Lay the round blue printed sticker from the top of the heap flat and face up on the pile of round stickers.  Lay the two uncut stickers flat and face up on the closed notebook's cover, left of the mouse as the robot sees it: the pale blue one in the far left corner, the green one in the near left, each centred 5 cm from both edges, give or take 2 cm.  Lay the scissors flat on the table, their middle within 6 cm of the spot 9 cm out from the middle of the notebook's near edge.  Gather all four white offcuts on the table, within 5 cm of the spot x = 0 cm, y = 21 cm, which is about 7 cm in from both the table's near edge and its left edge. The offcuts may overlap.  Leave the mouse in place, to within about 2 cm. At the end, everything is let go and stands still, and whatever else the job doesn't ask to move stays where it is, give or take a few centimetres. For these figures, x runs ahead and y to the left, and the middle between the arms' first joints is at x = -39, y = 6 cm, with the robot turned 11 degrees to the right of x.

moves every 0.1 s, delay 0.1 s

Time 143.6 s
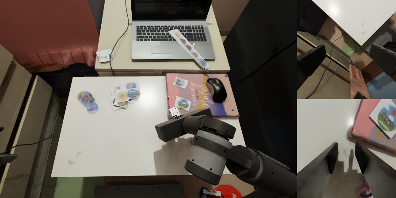C566 R524642292489595529593500536031e584599238 L408604267507599507568501426086e371583241

R500502500e495506496
R500503500e494506496
R500503499
R500503500
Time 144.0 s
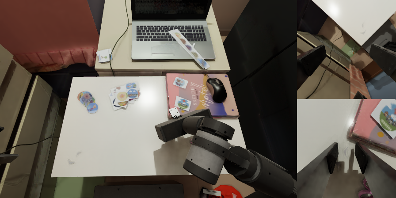C566 R524643292489595529593500536031e583600237 L408604267507599507568501426086e371583241

R500503500
R500502500
R500502500
R499503500500501500500
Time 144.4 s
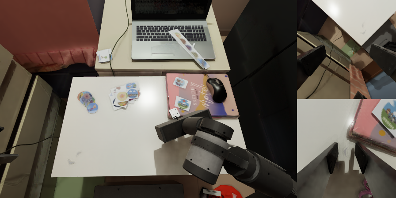C566 R524644291489595529594500535031e583601237 L408604267507599507568501426086e371583241

R500503500
R500502500
R500502500
R500503500
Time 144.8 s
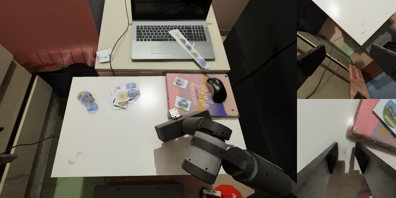C566 R524645292489595529594500535031e583601237 L408604267507599507568501426086e371583241

R500503500
R500503500
R500503500
R500502500
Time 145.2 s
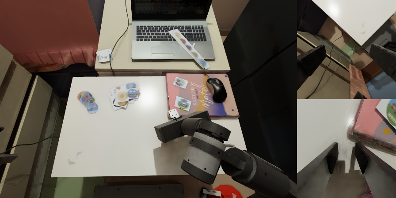C566 R524646291489595529594500535031e583602236 L408604267507599507568501426086e371583241

R500502500
R500502500
R500502500
R500503500
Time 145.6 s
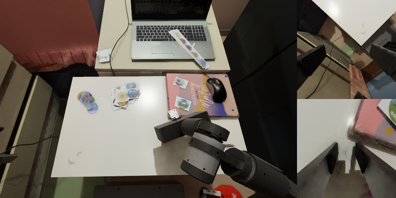C566 R524647291489595529594500535031e583602236 L408604267507599507568501426086e371583241

R500503500
R500502500
R500502500
R500502500
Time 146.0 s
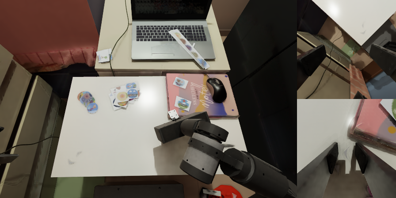C566 R524648291489595529594500535031e583603236 L408604267507599507568501426086e371583241

R501502500
R501502500
R500502500e497503498
R500500500
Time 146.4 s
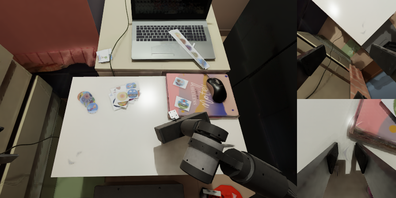C566 R524648291489595529594500535031e583603236 L408604267507599507568501426086e371583241

hold
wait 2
R500499499
R500498499
hold
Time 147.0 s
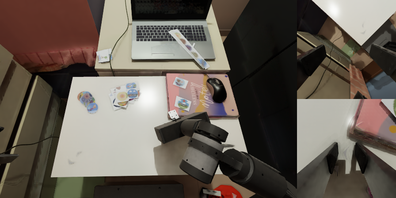C566 R524648291489595529594500535031e583603235 L408604267507599507568501426086e371583241

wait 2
R500501500
R500502500
R500501500500500500469
R500501500500500500469
R500501500500500500491
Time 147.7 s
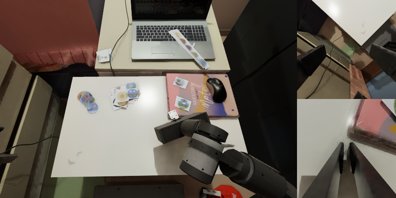C566 R524648291489595529594500535010e583603235 L408604267507599507568501426086e371583241

R500500500500500500491
R500500500500500500491
R500483500
R500467500
R500461500
R499460500
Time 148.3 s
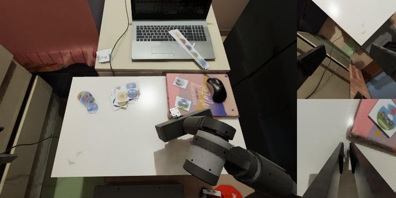C566 R524640291490595529594500534010e582600238 L408604267507599507568501426086e371583241

R499478500
R499494500
hold
hold
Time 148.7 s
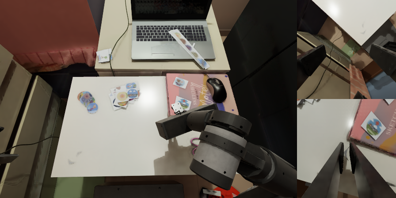C566 R524631292489595530594500535010e580595240 L408604267507599507568501426086e371583241

R497501501e499500500
R487502502502497501491e497500500
R473504503504494503491e494500499
R461507504506492504491e491500498
R450509503508490505491e488500498
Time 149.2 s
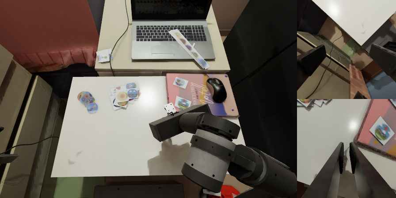C566 R516633292485593533592501540010e578595240 L408604267507599507568501426086e371583241

R441509500509488506491e485500497
R436508496509486506491e483499497
R430509491509484507491e482499496
R428508485510483508491e482500495
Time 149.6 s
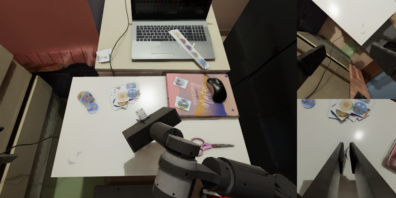C566 R494636292472588539584502554010e573595239 L408604267507599507568501426086e371583241

R428507479510482508491e482500495
R430507474509482508491e482500494
R434505469508482509491e483500494
R441504465507482508491e485500494
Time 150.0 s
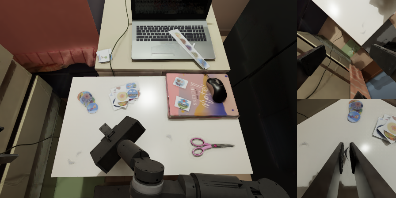C566 R459640282448575540564503577010e564595236 L408604267507599507568501426086e371583241

R448505464506483507491e485500494
R456504465506485507491e487500494
R466502470504488506491e490500495
R477502478503491504491e492500496
